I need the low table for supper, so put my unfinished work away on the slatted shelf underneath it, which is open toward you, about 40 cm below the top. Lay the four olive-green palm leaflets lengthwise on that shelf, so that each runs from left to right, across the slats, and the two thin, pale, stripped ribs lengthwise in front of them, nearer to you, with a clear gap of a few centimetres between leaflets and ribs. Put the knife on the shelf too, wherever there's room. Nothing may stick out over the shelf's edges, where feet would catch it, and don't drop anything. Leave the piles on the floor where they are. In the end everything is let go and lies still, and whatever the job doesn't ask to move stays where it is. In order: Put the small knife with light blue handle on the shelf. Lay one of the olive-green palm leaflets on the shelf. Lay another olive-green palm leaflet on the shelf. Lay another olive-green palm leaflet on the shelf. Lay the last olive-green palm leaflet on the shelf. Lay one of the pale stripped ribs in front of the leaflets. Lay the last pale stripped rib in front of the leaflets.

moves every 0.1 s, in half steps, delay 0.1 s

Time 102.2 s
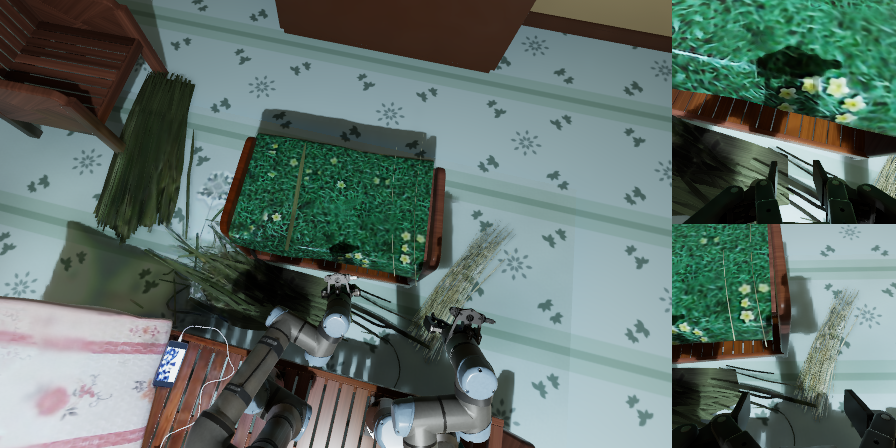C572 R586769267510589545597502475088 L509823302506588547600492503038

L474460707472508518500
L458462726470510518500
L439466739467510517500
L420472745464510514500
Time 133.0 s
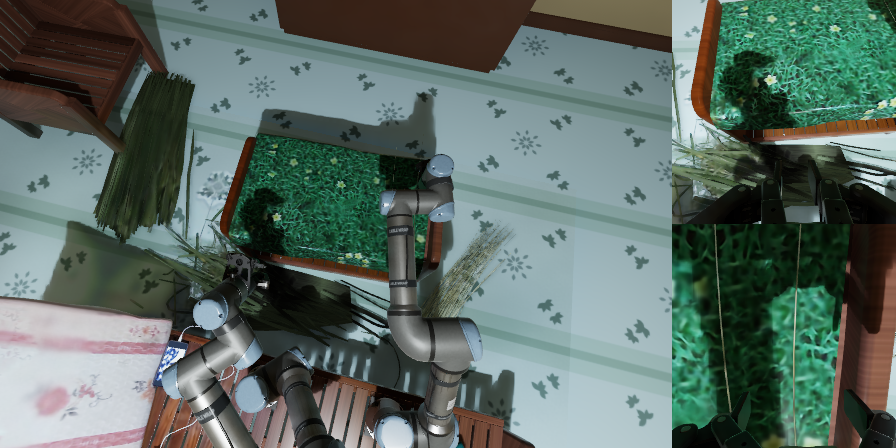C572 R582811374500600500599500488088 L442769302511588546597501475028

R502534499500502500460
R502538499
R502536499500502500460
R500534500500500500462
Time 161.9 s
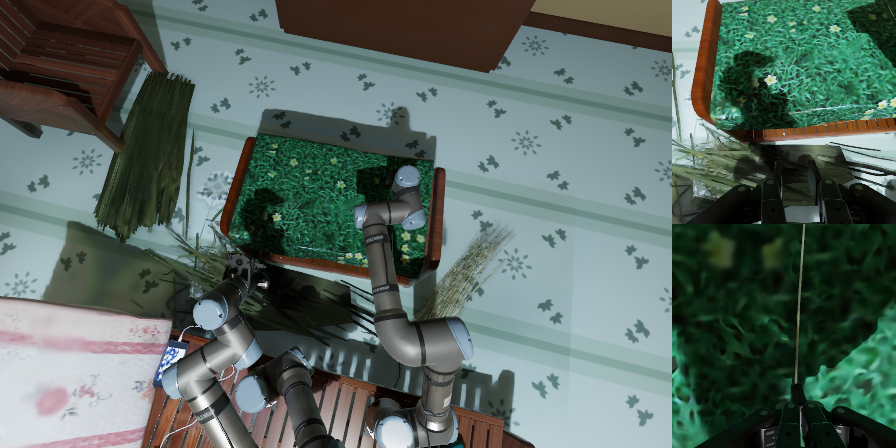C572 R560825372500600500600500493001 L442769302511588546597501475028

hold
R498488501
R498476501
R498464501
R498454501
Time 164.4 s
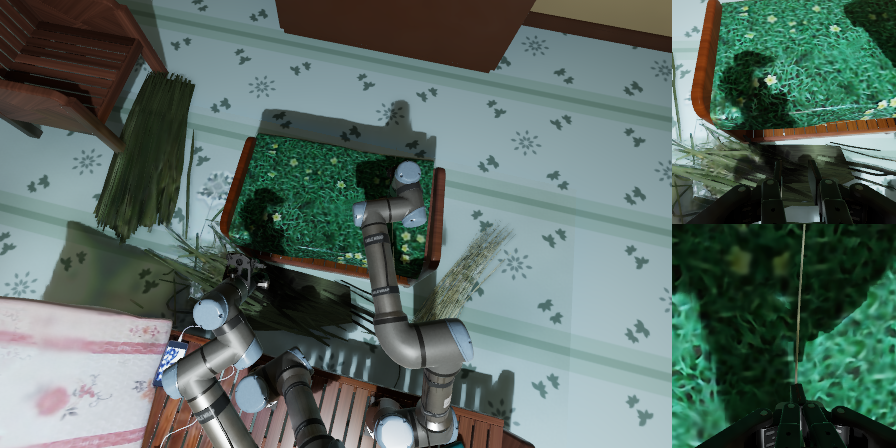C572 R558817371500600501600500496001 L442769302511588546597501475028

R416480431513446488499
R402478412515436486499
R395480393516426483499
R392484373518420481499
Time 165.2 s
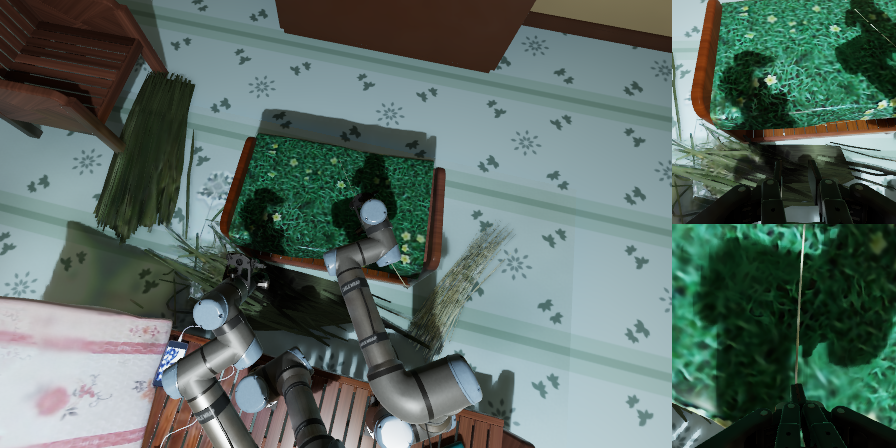C572 R535812348509598516586484549001 L442769302511588546597501475028

R441528317522410474499
R458538317522412474499
R472546323520416474499
R485552332520422474499
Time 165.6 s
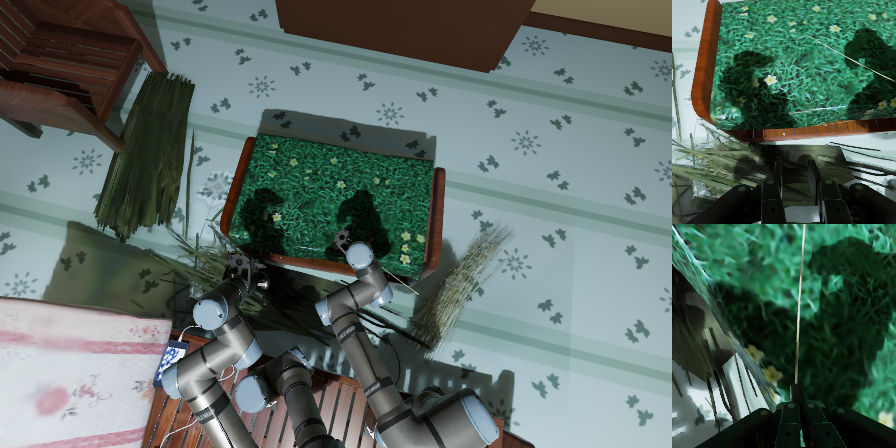C572 R527814326510595529560471575001 L442769302511588546597501475028

R497554348518428475499
R506554364517438477499
R511550385513446480499
R511544408512458484499
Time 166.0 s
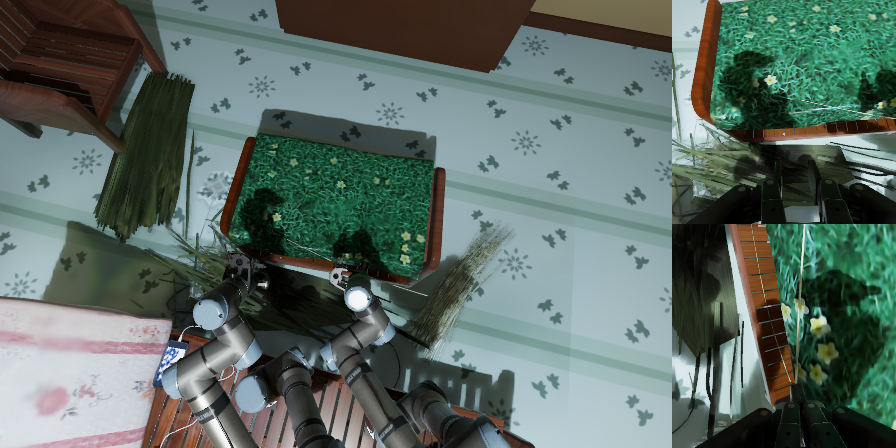C572 R525820308509591539532460586001 L442769302511588546597501475028

R512534435507470488499
R508524459504480493499
R506514476503488495499
R503508487501494498499
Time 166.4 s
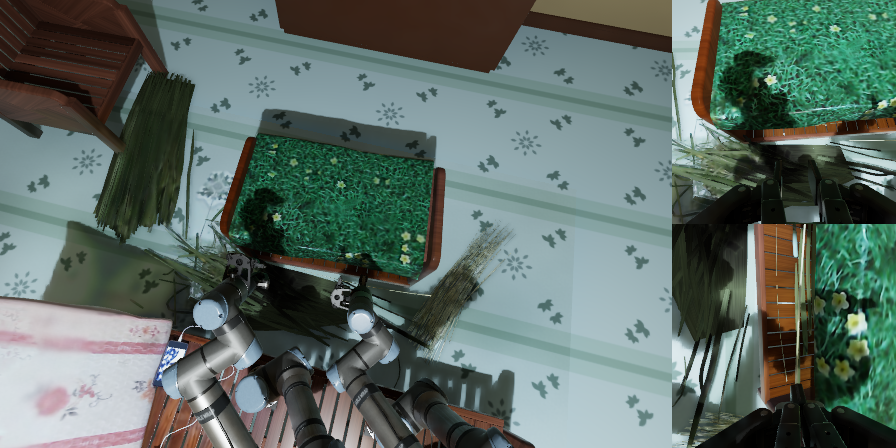C572 R526824299508589544517455588001 L442769302511588546597501475028

R502506493
R501504498
R501504498
hold
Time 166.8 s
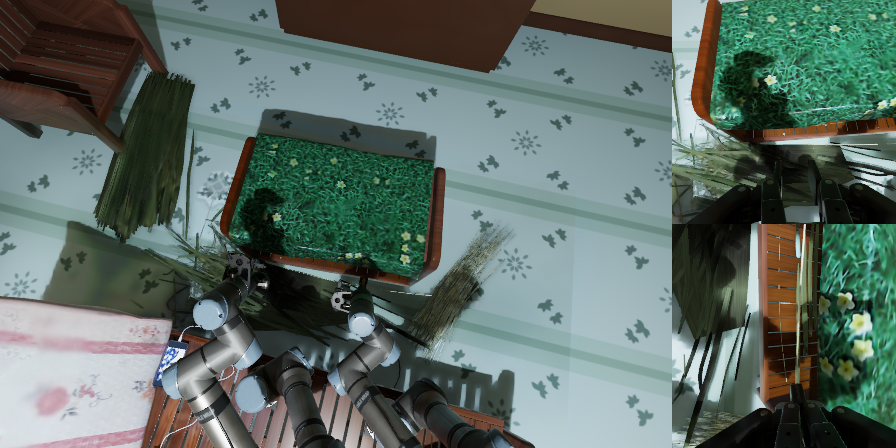C572 R527825298508589545515454588001 L442769302511588546597501475028

hold
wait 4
R499514502
R494552508494500500499
R490608511490498501499
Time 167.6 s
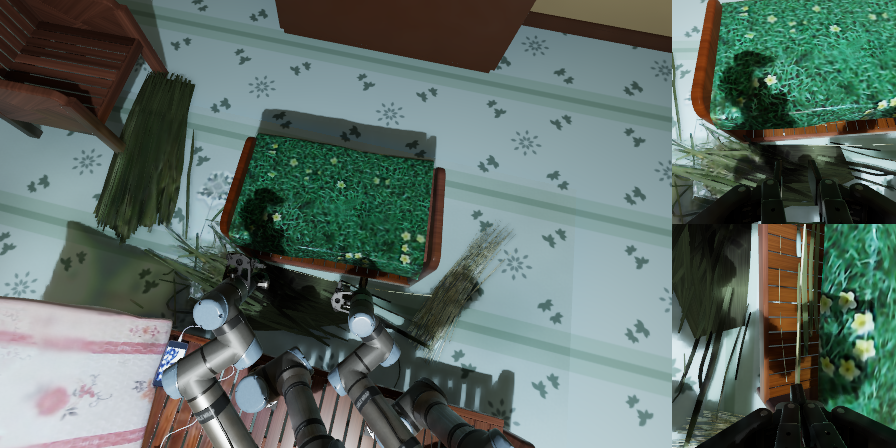C572 R527825297508589545515454588001 L442769302511588546597501475028

R490670511482498501499
R497724503478496502499
R507760488474496503499
R510710483478498502499
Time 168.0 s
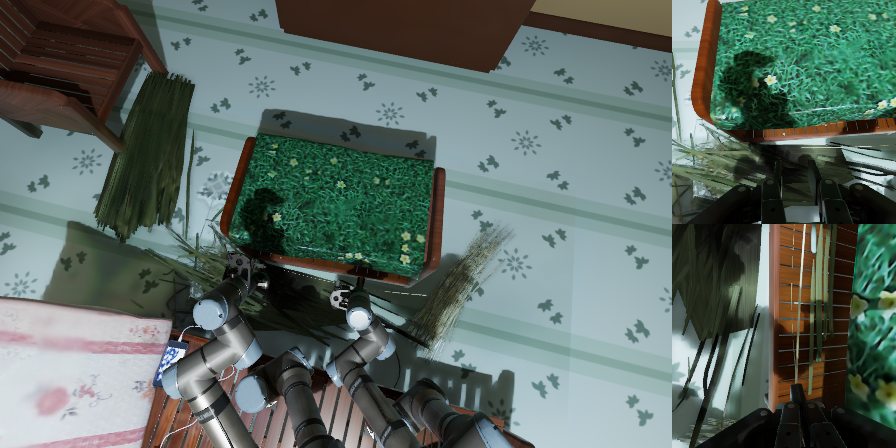C572 R525843299507592539514460591001 L442769302511588546597501475028

R520710468478498504499
R528698456478498504499
R532684448480498503499
R531650453484498502499
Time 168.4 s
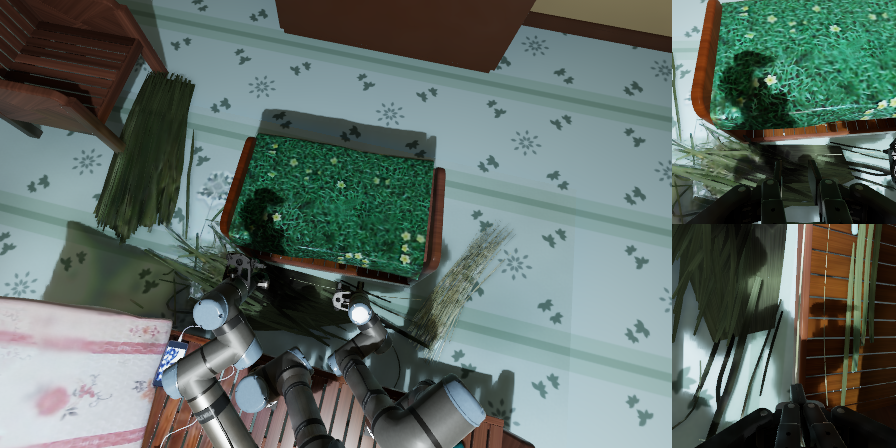C572 R527869296506595531513469594001 L442769302511588546597501475028

R523602463488500501499
R514560476494500502499
R509532487
R504516493
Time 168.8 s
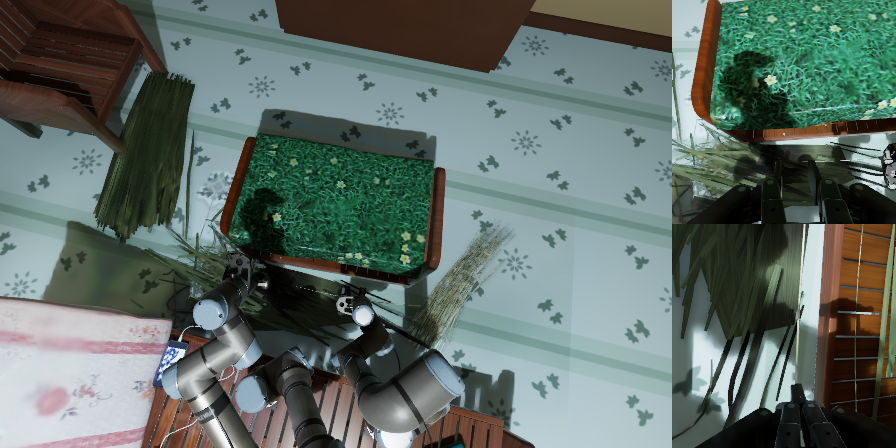C572 R530883291505597526513474596001 L442769302511588546597501475028

R503508497
R501504498
hold
hold
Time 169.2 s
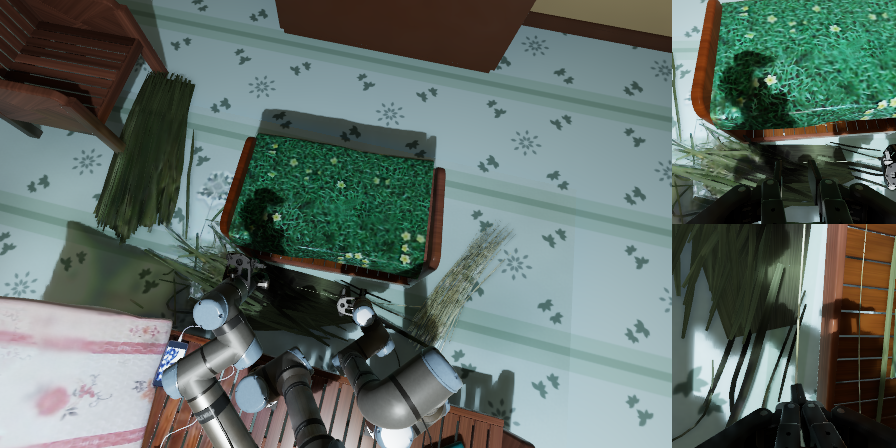C572 R530885291504597526513474596001 L442769302511588546597501475028

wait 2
R493504514
R473516553506500498499
R444538608512500497499
R411566664519500495499
R385600706528500495499
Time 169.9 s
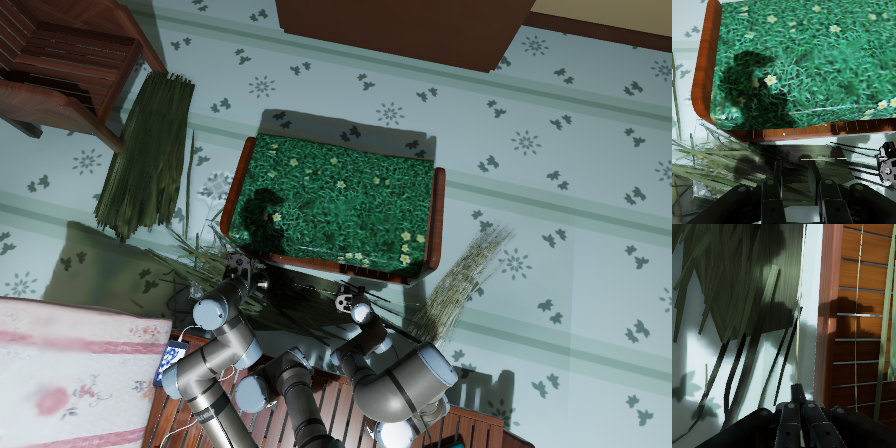C572 R528887296505596527513472595001 L442769302511588546597501475028

R402588671524500496499
R394612679526500495499
R395632675528500495499
R394650671528500497499
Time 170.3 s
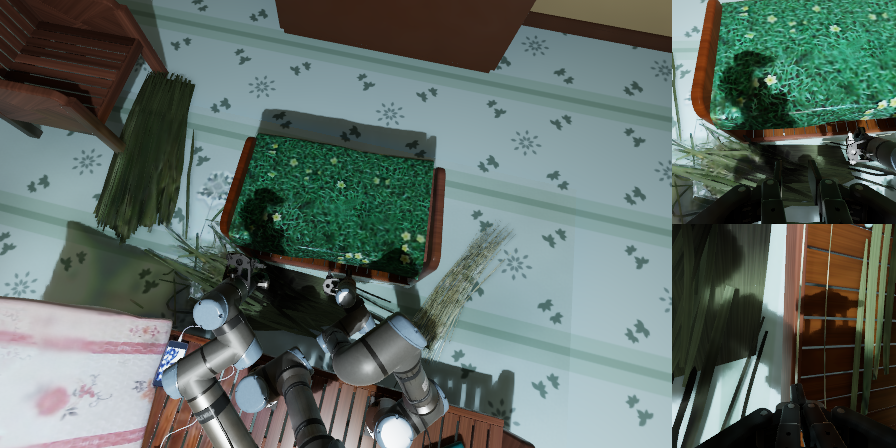C572 R515898318507593537513463592001 L442769302511588546597501475028

R403650652528500497499
R425626615522500498499
R451588575516500498499
R470554543510500499499
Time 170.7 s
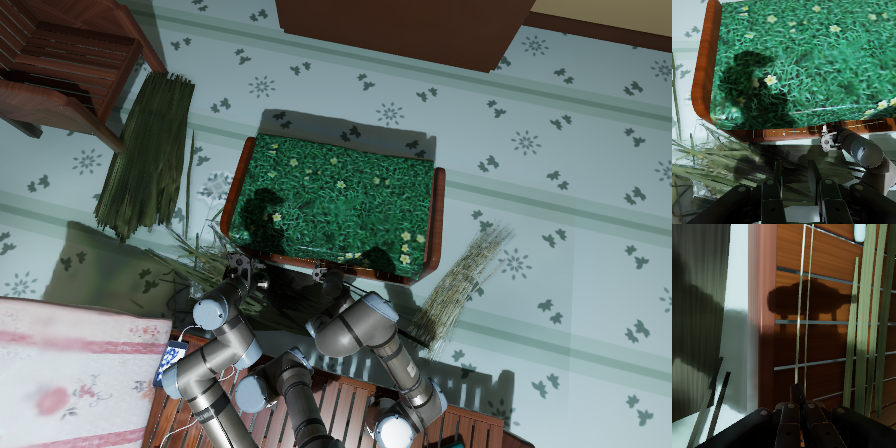C572 R504915336508588547512453587001 L442769302511588546597501475028

R485528523
R490514511
R495506505
R495502503
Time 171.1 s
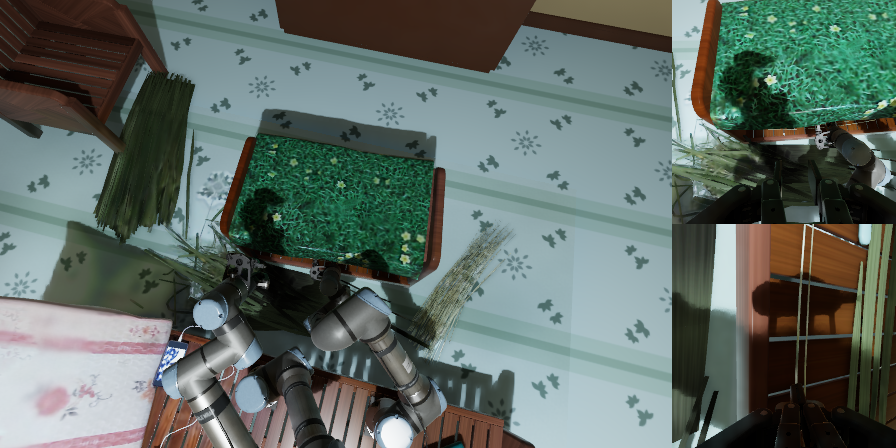C572 R502920340509587549512450586001 L442769302511588546597501475028

hold
hold
hold
hold
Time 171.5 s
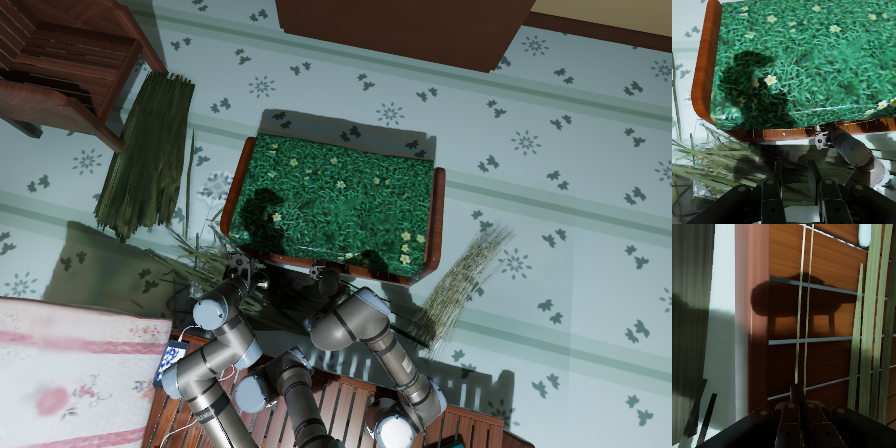C572 R501920341508586550512450586001 L442769302511588546597501475028

hold
hold
R501498498498500501514
R501496498498500501512
R501492496500500500512
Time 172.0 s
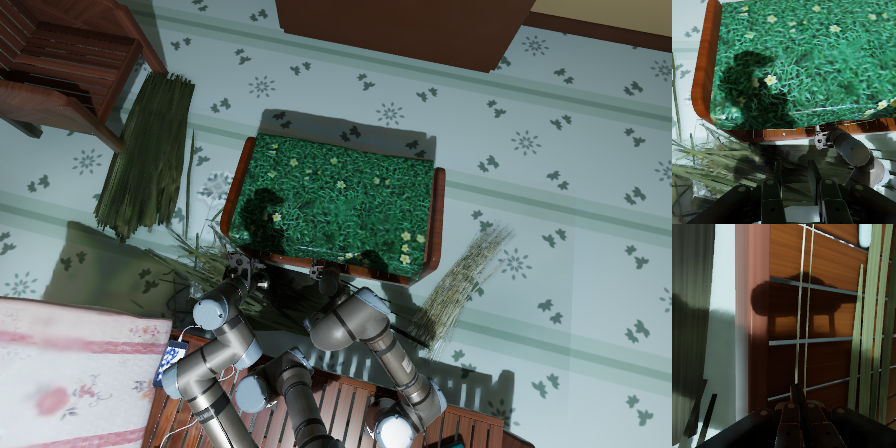C572 R501920341508586549512450586001 L442769302511588546597501475028

R501486496500500500512
R501488498
R500490500
R500492500
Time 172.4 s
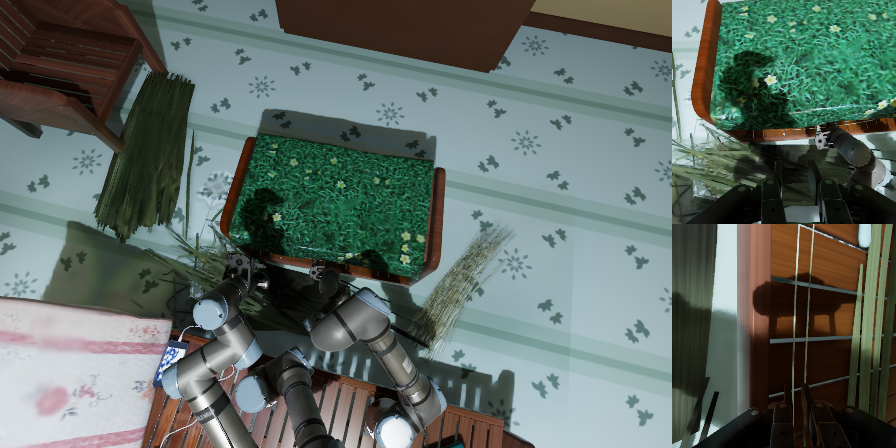C572 R501919340508587549512450586013 L442769302511588546597501475028

R500494500
hold
hold
hold
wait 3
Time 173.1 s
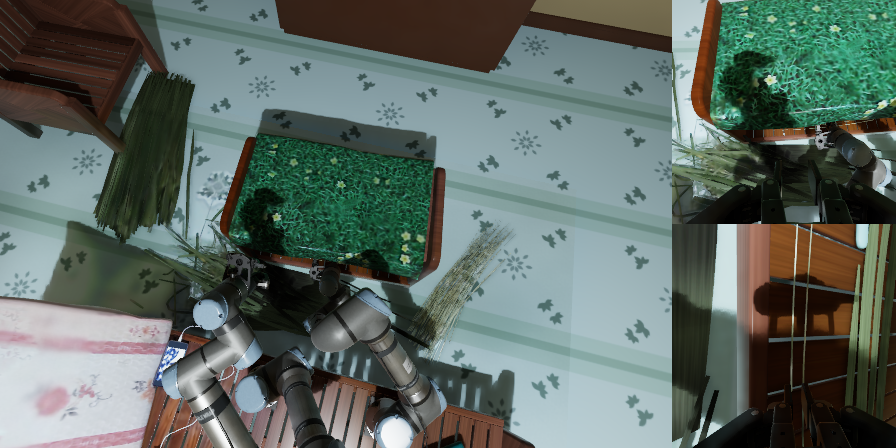C572 R501918340508587549512450586013 L442769302511588546597501475028

hold
R505494495
R519478476
R541452450
R565422419502500499500
R594396386504500499500
R618376357
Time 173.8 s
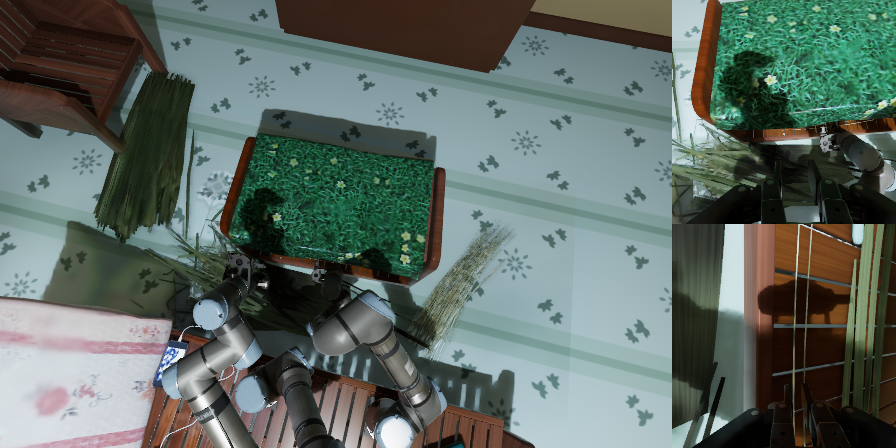C572 R505913335508586550512450586013 L442769302511588546597501475028

R637366336506500498500
R610396368
R616396360
R618402357506500498500
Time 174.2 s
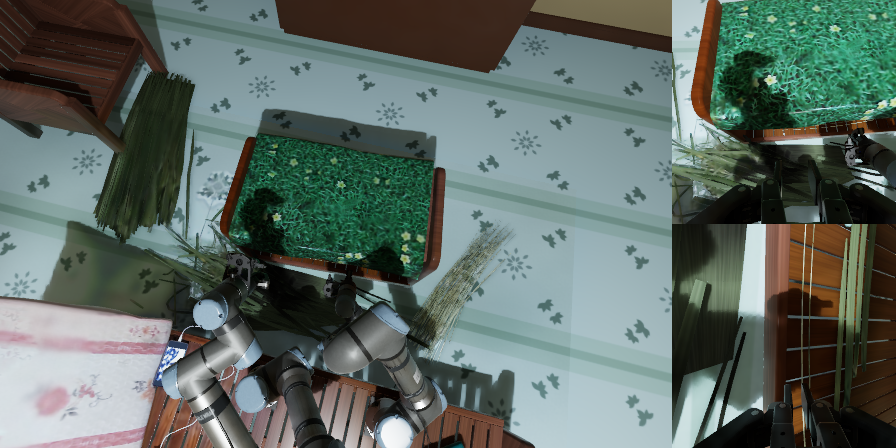C572 R519899318509585551511448585013 L442769302511588546597501475028

R618404353
R613414363
R589434390
R561456426
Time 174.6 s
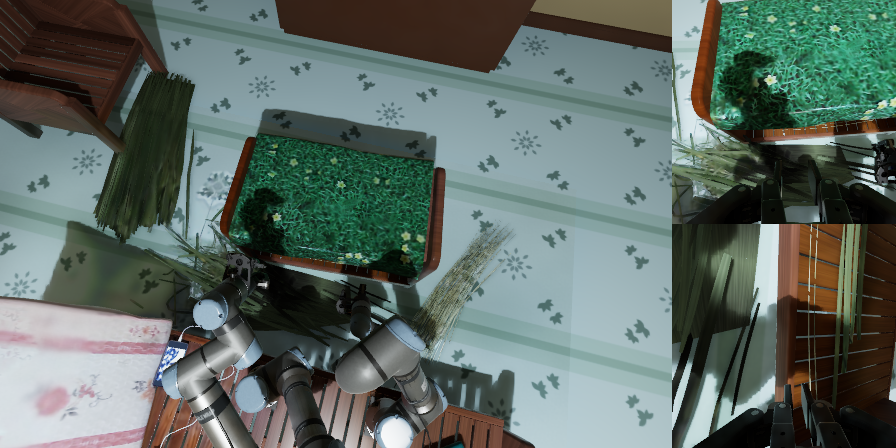C572 R533887301509584553511446584013 L442769302511588546597501475028

R536476455
R519488476
R510494489
R505498495
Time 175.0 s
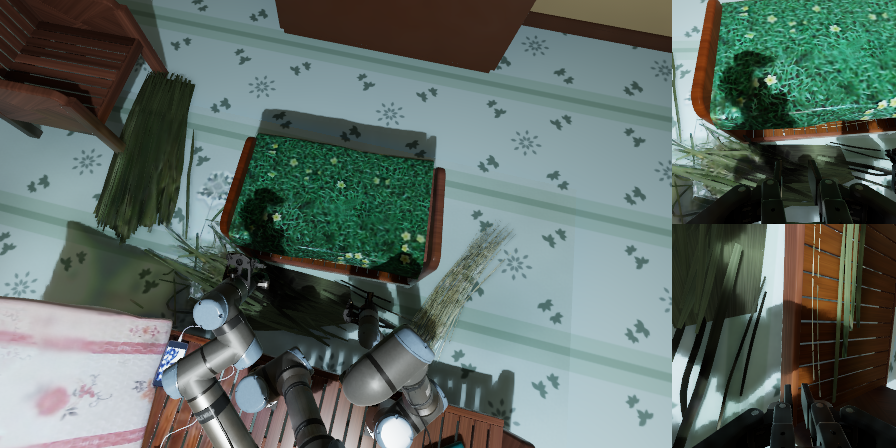C572 R538883294509584553511446583013 L442769302511588546597501475028

hold
hold
hold
hold
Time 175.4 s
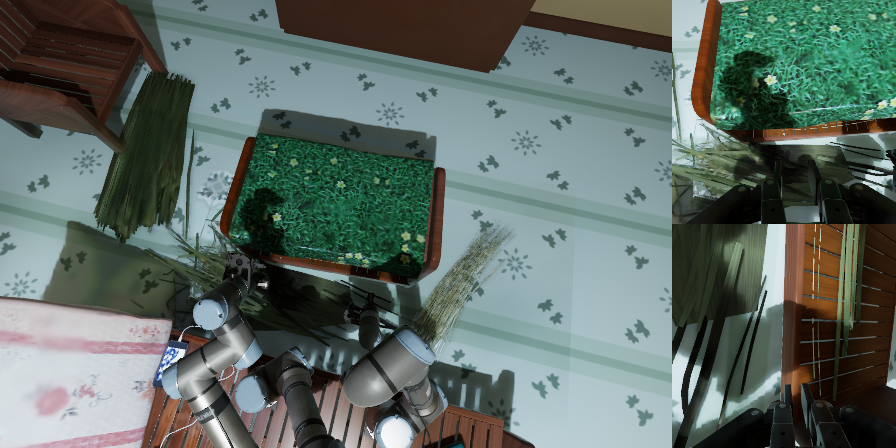C572 R539883294509584553511446583013 L442769302511588546597501475028

hold
hold
hold
hold
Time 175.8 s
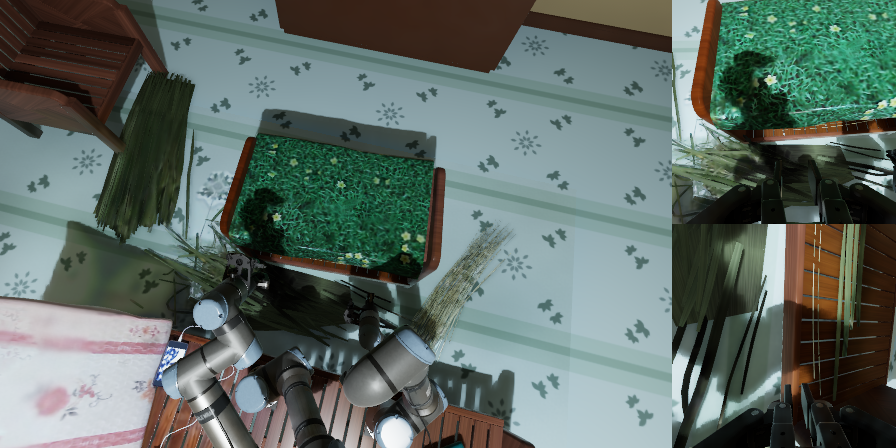C572 R539883293509584553511446583013 L442769302511588546597501475028

hold
hold
hold
hold
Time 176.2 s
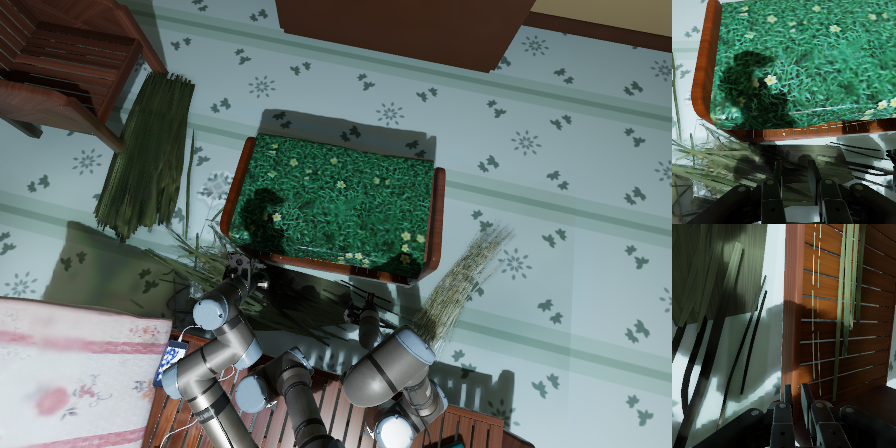C572 R539883294509584553511446583013 L442769302511588546597501475028

hold
hold
hold
hold
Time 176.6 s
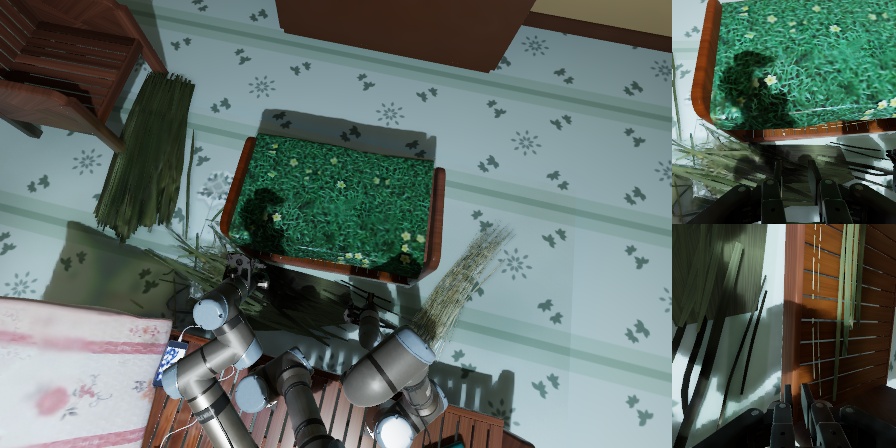C572 R539883294509584553511446583013 L442769302511588546597501475028

done
